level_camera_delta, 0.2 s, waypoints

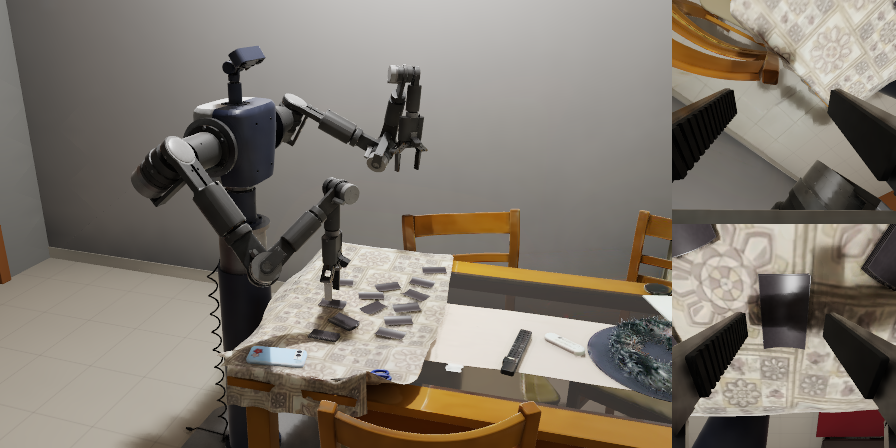R -11 826 1655, 0 100 0, -32 0 -95, 64. L 252 560 2097, -5 100 1, -89 -4 -46, 75. Camera 869, 0 34 94, 100 0 0

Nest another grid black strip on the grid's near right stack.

R504500500500496500501 L500500500
